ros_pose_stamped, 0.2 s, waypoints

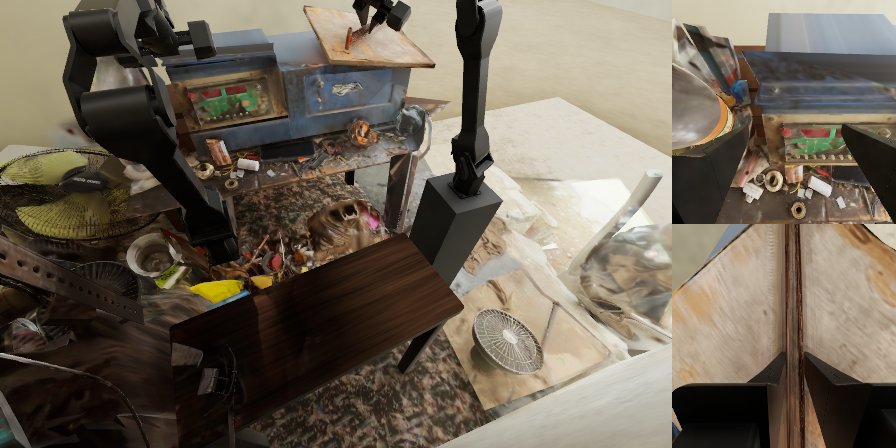R 399 -177 365, 50 -7 -87, -67 -66 -33, 12. L 354 308 357, 76 -1 -64, 0 -100 1, 86. Camera -417 186 592, 62 -20 -76, -32 -95 -1
right_pose: {position: {x: 0.3987, y: -0.1769, z: 0.3652}, orientation: {x: -0.877, y: 0.405, z: -0.247, w: 0.076}}
right_gripper: {position: 0.0123}
left_pose: {position: {x: 0.3537, y: 0.3077, z: 0.3569}, orientation: {x: 0.907, y: 0.000, z: 0.422, w: 0.006}}
left_gripper: {position: 0.0859}

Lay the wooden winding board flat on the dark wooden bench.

right_pose: {position: {x: 0.3612, y: -0.1807, z: 0.3768}, orientation: {x: -0.893, y: 0.368, z: -0.249, w: 0.066}}
right_gripper: {position: 0.0000}
left_pose: {position: {x: 0.3538, y: 0.3077, z: 0.3571}, orientation: {x: 0.907, y: 0.001, z: 0.422, w: 0.006}}
left_gripper: {position: 0.0860}
